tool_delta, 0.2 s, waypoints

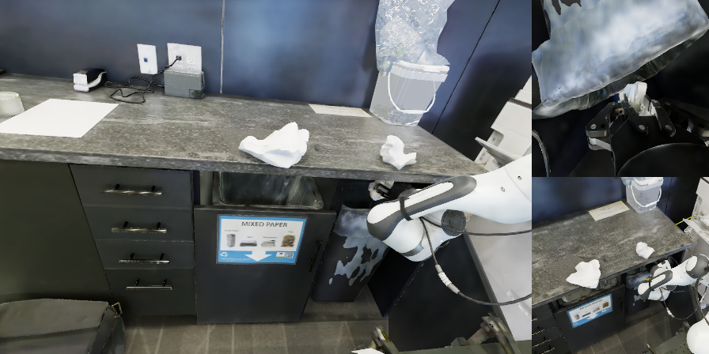R 485 498 764, -1 42 91, -90 -39 17, 39. Camera 344, 7 54 84, 99 -12 0

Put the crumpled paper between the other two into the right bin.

R499506512499495496469
